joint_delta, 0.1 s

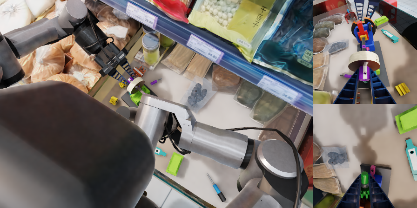R joints -72 -35 81 -118 -45 93 116, 320 -32 105, 36 -6 -93, -91 22 -36, 14. L joints -40 49 -37 -57 123 80 -150, 367 157 102, -10 -85 -51, -95 23 -20, 21. Camera 112 -112 886, 28 18 -94, 54 -84 0

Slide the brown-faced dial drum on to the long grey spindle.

R500500500500500500500486 L515500494444494463467479
